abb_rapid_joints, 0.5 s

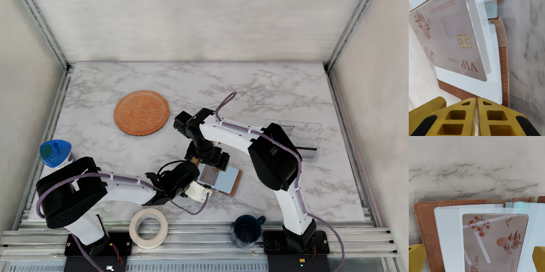R joints 49 121 92 -68 3 69, 257 -35 35, -4 -12 -99, -37 -92 13, 87. L joints -59 93 34 8 -19 72, 225 18 18, 57 -36 -74, -60 43 -67, 0. Camera -164 -6 944, 51 -2 -86, -1 -100 1
T_ROB_R: MoveAbsJ [48.8,121.0,92.5,-67.7,2.9,68.6], vmax, fine, tool0;
T_ROB_R: g_MoveTo 87.0;
T_ROB_L: MoveAbsJ [-59.0,92.6,33.9,8.5,-19.0,71.8], vmax, fine, tool0;
T_ROB_L: g_MoveTo 0.0;

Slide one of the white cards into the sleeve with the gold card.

T_ROB_R: MoveAbsJ [48.8,120.9,91.6,-71.4,3.4,68.6], vmax, fine, tool0;
T_ROB_R: g_MoveTo 87.2;
T_ROB_L: MoveAbsJ [-59.0,95.2,34.2,8.6,-18.8,72.1], vmax, fine, tool0;
T_ROB_L: g_MoveTo 0.1;
